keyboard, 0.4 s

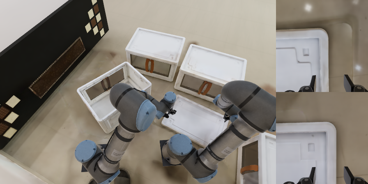R 702 1192 451, -1 100 -1, 85 0 -53, 50. L 212 1167 537, 7 99 12, -85 -1 53, 50. Camera 1280, -2 85 53, 100 2 0

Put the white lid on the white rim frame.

R> d1 f1 x1 L> d1 f4
